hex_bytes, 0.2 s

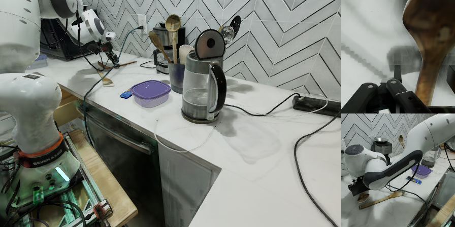R -384 387 1162, 24 95 20, -63 0 78, 56. Camera 403, -1 57 82, 100 2 0

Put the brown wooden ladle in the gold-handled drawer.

8188058438017FD7F45C9
